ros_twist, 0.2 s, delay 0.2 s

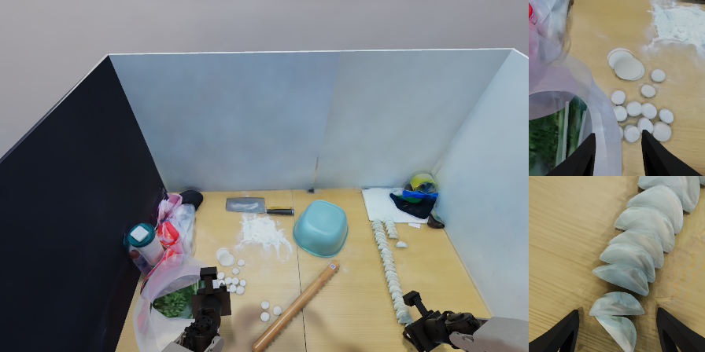R 358 -392 22, 23 11 -97, 42 -91 0, 62. L 450 211 125, 76 7 -64, 8 -100 0, 35. Base. Camera 157 61 927, 68 0 -73, 0 -100 0

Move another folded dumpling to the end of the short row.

right_twist: {linear: {x: 0.005, y: -0.001, z: -0.008}, angular: {x: 0.00, y: 0.00, z: 0.00}}
right_gripper: {position: 0.062}
left_twist: {linear: {x: 0.000, y: 0.000, z: 0.000}, angular: {x: 0.00, y: 0.00, z: 0.00}}
left_gripper: {position: 0.036}
cmd_vel: {linear: {x: 0.000, y: 0.000}, angular: {z: 0.00}}
